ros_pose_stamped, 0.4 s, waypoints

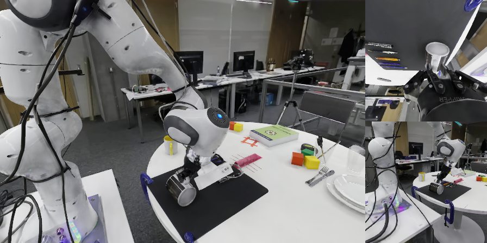R 399 -59 112, -6 47 -88, -99 -12 0, 34. Camera 129 -579 578, 42 83 -36, 88 -47 -3
pose: {position: {x: 0.3985, y: -0.0595, z: 0.1124}, orientation: {x: -0.726, y: 0.644, z: 0.183, w: 0.161}}
gripper: {position: 0.0340}

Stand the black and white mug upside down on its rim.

pose: {position: {x: 0.3979, y: -0.0633, z: 0.1117}, orientation: {x: -0.727, y: 0.642, z: 0.184, w: 0.160}}
gripper: {position: 0.0000}
